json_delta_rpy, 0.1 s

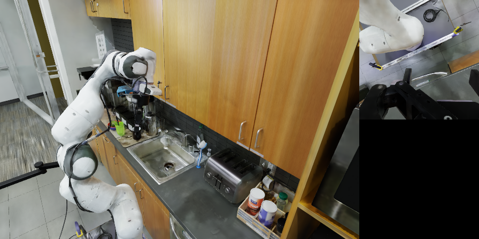R 155 138 618, -29 -6 -96, 46 86 -19, 80. Camera -208 -630 1096, 55 69 -46, 78 -62 0

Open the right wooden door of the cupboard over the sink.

{"arm": {"position": {"x": 0.9, "y": 7.5, "z": 0.9}, "rotation": {"roll": 0.1, "pitch": -1.0, "yaw": 0.3}}}
